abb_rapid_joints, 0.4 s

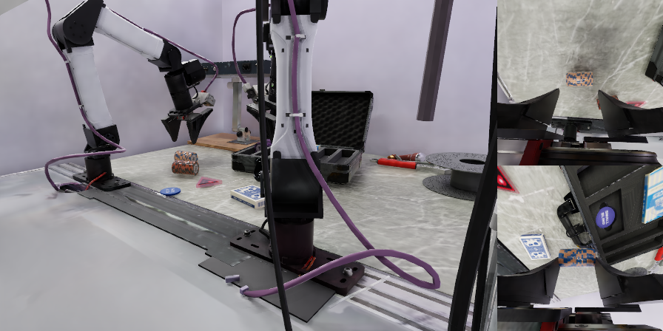R joints 38 101 85 -59 -5 -41, 288 -92 120, 14 22 -96, 98 -20 10, 70. L joints -6 81 57 -47 -3 -9, 273 284 86, 32 2 -95, 7 -100 0, 87. Camera -373 -551 264, 73 64 -26, 66 -75 -1
T_ROB_R: MoveAbsJ [37.7,101.1,84.7,-59.3,-5.0,-40.7], vmax, fine, tool0;
T_ROB_R: g_MoveTo 69.6;
T_ROB_L: MoveAbsJ [-5.5,81.4,56.8,-46.9,-3.2,-8.8], vmax, fine, tool0;
T_ROB_L: g_MoveTo 87.0;

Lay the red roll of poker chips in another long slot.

T_ROB_R: MoveAbsJ [28.7,109.1,96.7,-67.3,-8.3,-62.1], vmax, fine, tool0;
T_ROB_R: g_MoveTo 57.6;
